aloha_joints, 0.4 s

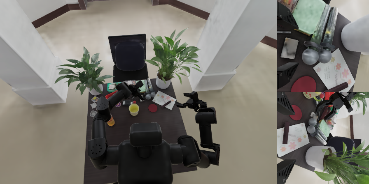R joints 7 -35 -26 -126 -12 57 59, 478 -332 217, 63 52 -58, 63 -77 0, 108. L joints -75 13 -89 -51 50 39 -29, 610 -30 62, 25 -45 -86, -90 -44 -4, 89. Camera -106 32 1323, 51 -2 -86, -4 -100 0
[-1.316, 0.218, -1.551, -0.889, 0.870, 0.683, -0.512, 0.82, 0.125, -0.612, -0.451, -2.205, -0.204, 0.989, 1.032, 1.00]

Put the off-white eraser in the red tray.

[-1.322, 0.178, -1.547, -0.844, 0.784, 0.709, -0.604, 0.83, 0.125, -0.612, -0.451, -2.205, -0.204, 0.989, 1.032, 1.00]
